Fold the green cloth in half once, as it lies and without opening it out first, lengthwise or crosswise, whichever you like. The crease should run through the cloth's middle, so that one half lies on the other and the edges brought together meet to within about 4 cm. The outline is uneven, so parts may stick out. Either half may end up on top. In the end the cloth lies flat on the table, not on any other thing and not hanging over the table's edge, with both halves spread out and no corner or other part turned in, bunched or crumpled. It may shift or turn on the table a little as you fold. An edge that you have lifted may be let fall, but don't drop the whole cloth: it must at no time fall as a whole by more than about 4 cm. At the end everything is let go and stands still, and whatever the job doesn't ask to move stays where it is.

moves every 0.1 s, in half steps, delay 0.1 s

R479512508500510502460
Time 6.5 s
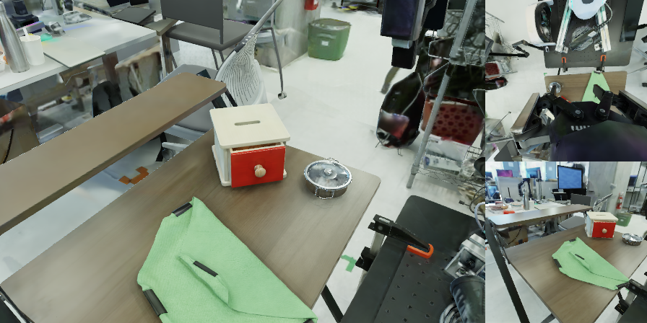C537 R548538349518598511440520422089e631452271

R460522516502520502460
R435536525502530504460
R418544534502538504460
R414542537499538506462
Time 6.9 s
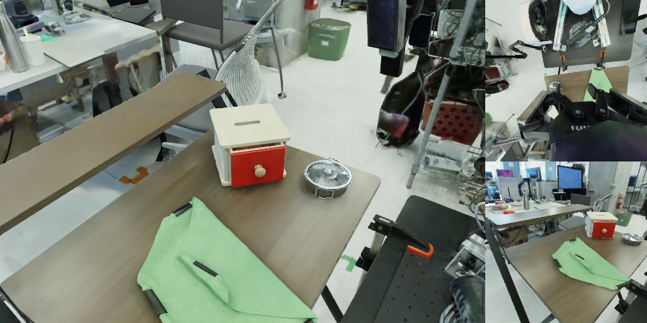C537 R544542351518598511434520428063e628451274

R409544541497540506471
R407544543497542506480
R411540541499540506489
R409542539499542506500
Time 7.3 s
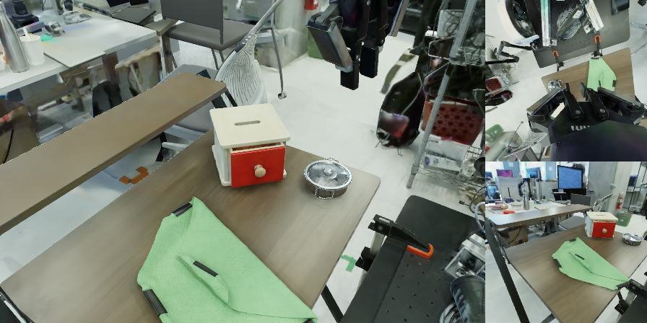C537 R534549355517598508421519442030e617449282

R407544539499542506500
R412542537499540506500
R409546539499540506500
R407548539499542506500
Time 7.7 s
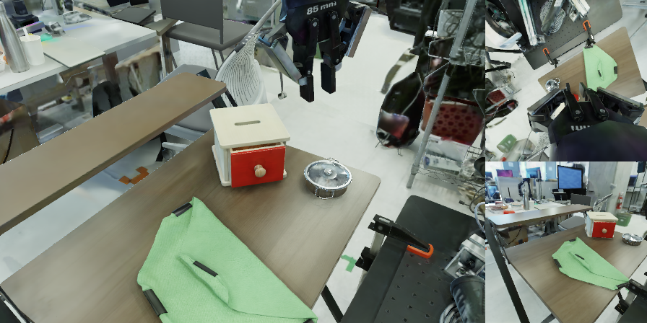C537 R523555359516599506411517458029e606449292

R411546539499540506500
R411550539499540506500
R411552541499542506500
R415550539499540506500
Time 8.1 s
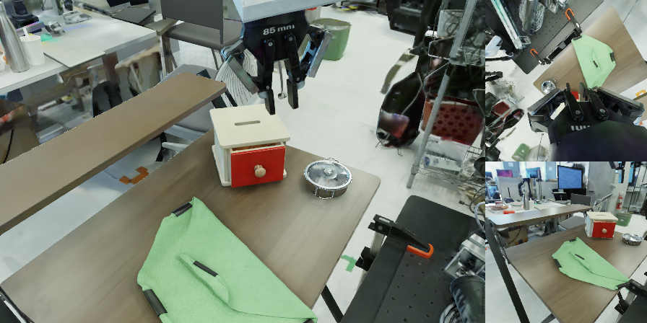C537 R512563363514599503404515476029e597451301

R415554539501540506500
R413558539501542506500
R418554538501540506500
R416558537501540506500
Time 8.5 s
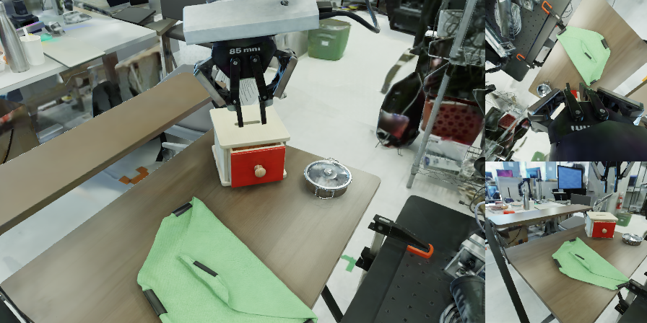C537 R502571367511599501401512495029e588456309

R414560537501540506500
R418558536504538504500
R420564536504538504500
R422568538504540504500
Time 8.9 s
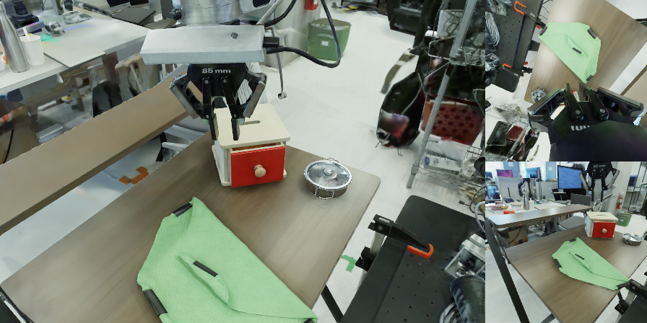C537 R492580371509600499401509514029e580461316

R426566538504538504500
R428570539504540504500
R428572539504540504500
R432570535504538504500
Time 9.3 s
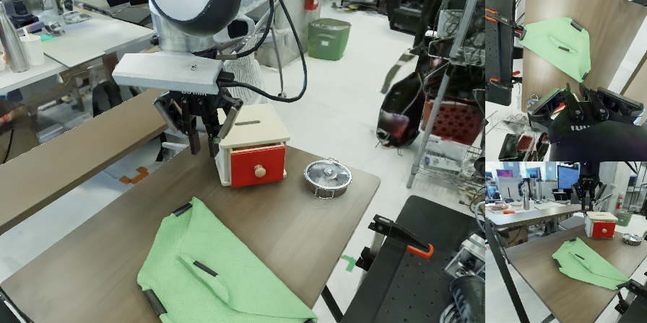C537 R484590374506600498406506533029e572469322

R432574533504540504500
R434576531504540504500
R439574528503538506500
R451554523504528504500
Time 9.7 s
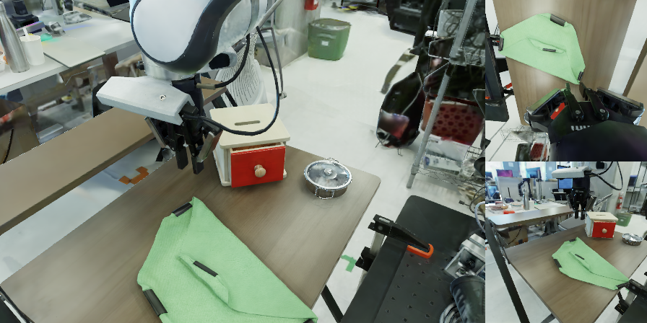C537 R477601377504600499413504550029e565476326

R460546520502524504500
R464538518502522504500
R466534517502522504500
R470532515502520504500
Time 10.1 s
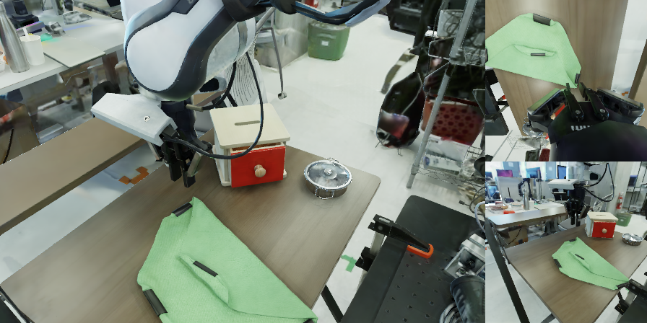C537 R473608379503600499419503559029e560482328

R472528513502516504500
R474524513502514504500
R476520514502514504500
R479518512502514502500
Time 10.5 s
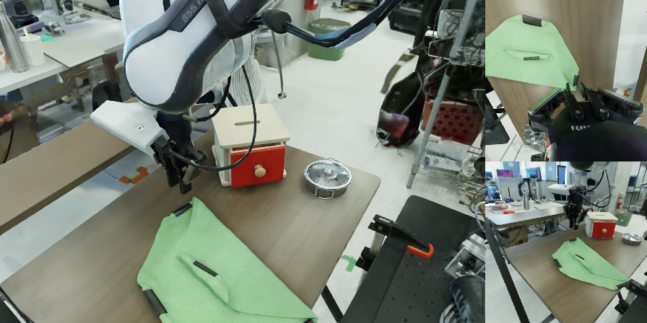C537 R471613380502600499424502564029e558485328

R479518512502512502500
R479516510502510502500
R479512510502508502500
R483506510502506502500
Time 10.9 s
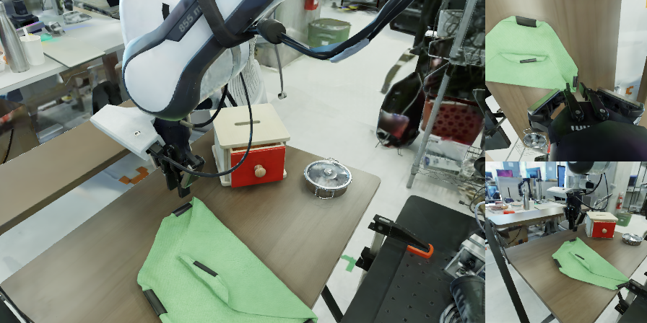C537 R470615380501600499426502567029e557487329

R483502510502506502500
R485500508
R485500508
R487502507
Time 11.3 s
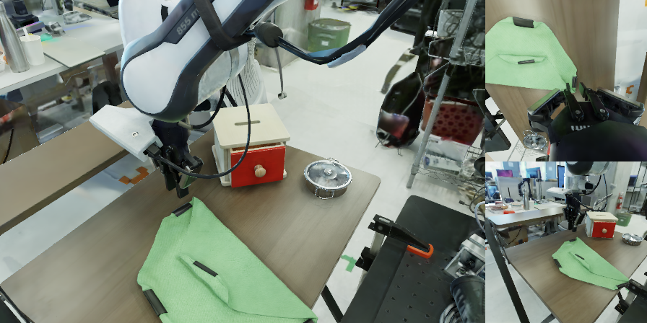C537 R469615381501600499427501569029e556488329

R492504503
R496504502
hold
hold
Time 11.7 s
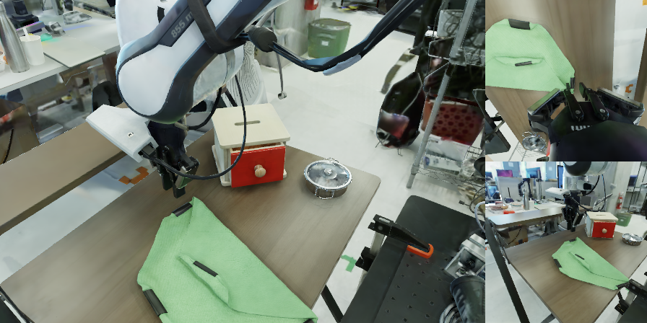C537 R468616381500600500428501569029e555489329

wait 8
R502524504
R499552508
R499578510500502500500
R497596512
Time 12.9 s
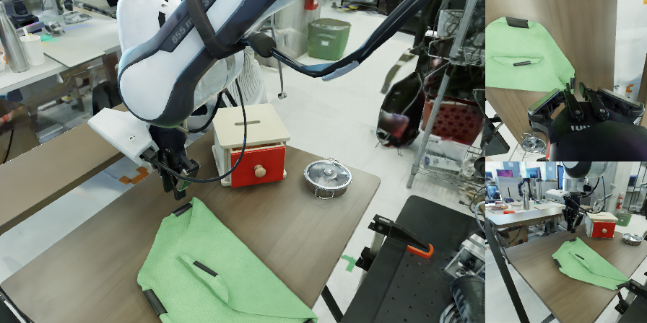C537 R468619381500600500428501570029e554491329

R495582510
R491560509
R491534507
R489516507
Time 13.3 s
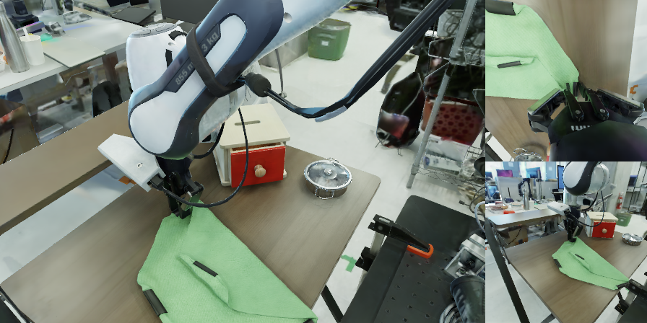C537 R469630382501600499429501570029e552497331

R491506507
R493508505
R496508504500502500471
R496508504500502500471
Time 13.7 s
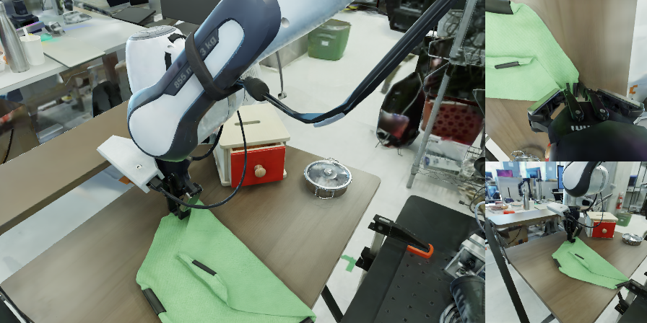C537 R468631382500600500429501570028e551498331

R498508504500500500475
R500510502500500500484
R500510500500500500492
R500508500500500500492
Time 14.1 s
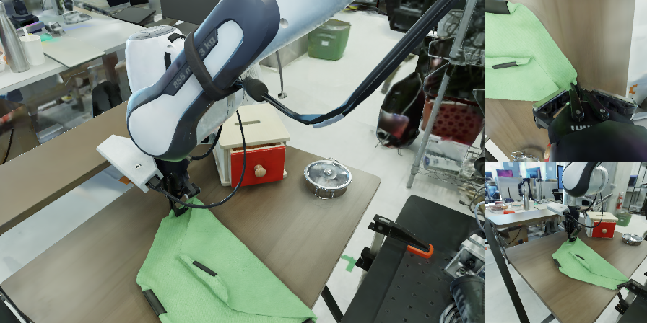C537 R468631383500600500429500570009e551499331

R500506500500500500492
R500506500
R500506500
R500506500
R500506500
R500476500
R500446500
R500402500
R504360498500502498492
R509332495498504498492
